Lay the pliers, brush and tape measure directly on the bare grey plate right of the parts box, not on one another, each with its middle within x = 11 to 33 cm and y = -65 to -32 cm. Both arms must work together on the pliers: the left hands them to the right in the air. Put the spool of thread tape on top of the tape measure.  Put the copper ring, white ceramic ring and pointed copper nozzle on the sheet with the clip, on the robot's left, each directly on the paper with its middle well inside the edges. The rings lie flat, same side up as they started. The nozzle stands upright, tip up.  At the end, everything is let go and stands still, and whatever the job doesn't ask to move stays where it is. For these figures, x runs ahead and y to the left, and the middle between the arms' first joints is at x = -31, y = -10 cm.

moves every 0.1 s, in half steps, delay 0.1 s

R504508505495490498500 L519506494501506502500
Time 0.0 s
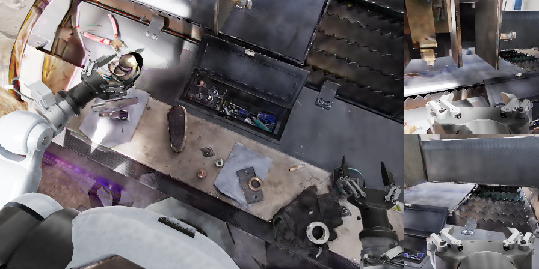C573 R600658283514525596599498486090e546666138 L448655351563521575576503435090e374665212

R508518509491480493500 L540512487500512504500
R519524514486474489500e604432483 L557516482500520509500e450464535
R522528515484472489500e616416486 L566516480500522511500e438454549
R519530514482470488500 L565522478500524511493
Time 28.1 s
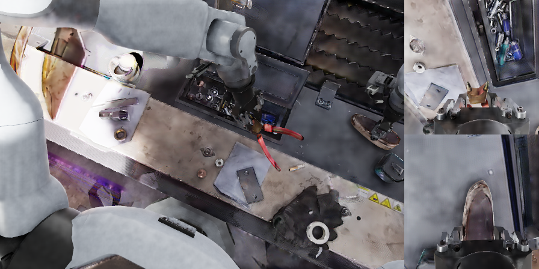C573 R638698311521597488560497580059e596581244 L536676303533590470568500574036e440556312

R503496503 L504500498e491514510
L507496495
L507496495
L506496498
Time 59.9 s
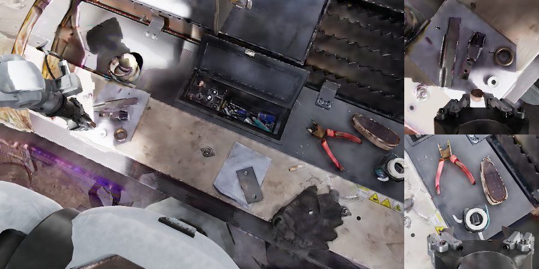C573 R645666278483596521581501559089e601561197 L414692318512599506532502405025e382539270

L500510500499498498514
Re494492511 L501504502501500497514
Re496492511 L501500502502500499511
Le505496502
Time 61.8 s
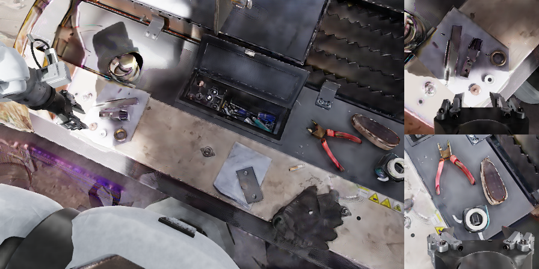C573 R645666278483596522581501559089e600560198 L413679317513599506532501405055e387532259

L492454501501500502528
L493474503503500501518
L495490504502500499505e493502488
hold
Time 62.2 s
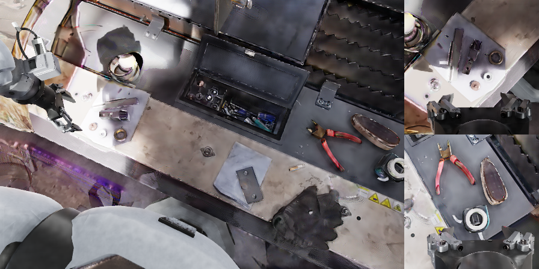C573 R645666278483596522581501559089e600560198 L412672317513599507532502405089e390528251

hold
hold
hold
hold
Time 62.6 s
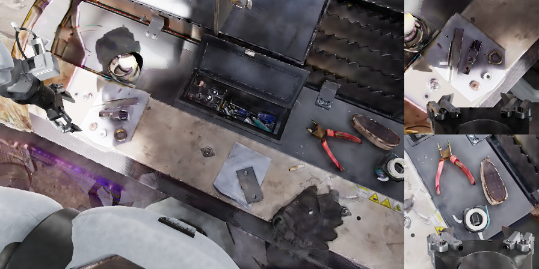C573 R645666278483596522581501559089e600560198 L412672317513599506532502405089e389529251

hold
hold
hold
hold
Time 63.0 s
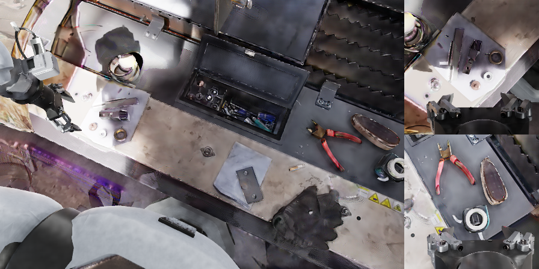C573 R645666278483596522581501559089e600560198 L412672317513599506532502405089e389529251

hold
hold
hold
hold
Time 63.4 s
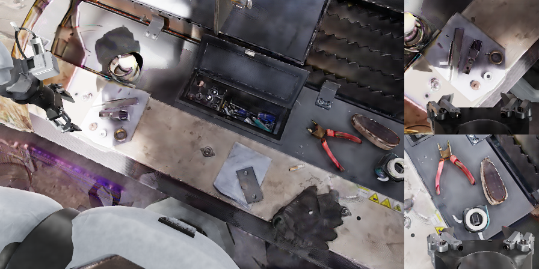C573 R645666278483596522581501559089e600560198 L412672317513599506532502405089e389529251

hold
hold
hold
hold
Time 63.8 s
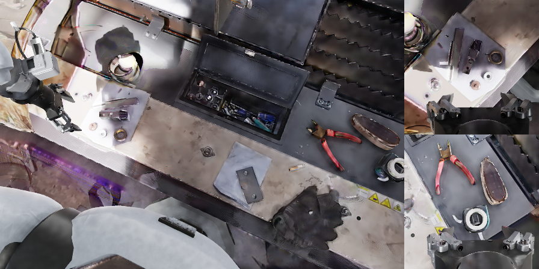C573 R645666278483596522581501559089e600560198 L412672317513599506532502405089e389529251

done
